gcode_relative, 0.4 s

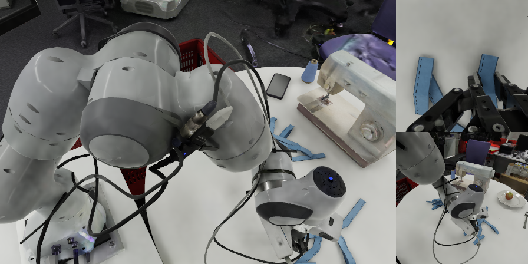R 499 -319 23, -1 2 -100, 23 97 1, 22. Camera 144 -432 843, 31 55 -77, 87 -49 0

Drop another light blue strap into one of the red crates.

G91 G1 X9.8 Y6.1 Z96.4 A0.0 B0.0 C0.0 S0.0
